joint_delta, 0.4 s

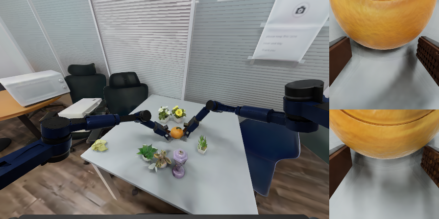R joints -14 70 -35 127 54 -61, 630 -145 21, 12 42 -90, 96 -27 0, 66. L joints 11 90 -35 -130 31 48, 625 -52 20, 23 -66 -72, -94 -33 0, 66. Torso joints 30. Base. Camera 14 -1 668, 83 0 -55, 0 -100 0

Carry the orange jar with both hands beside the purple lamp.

R502512515499505499494 L497519531491508510495
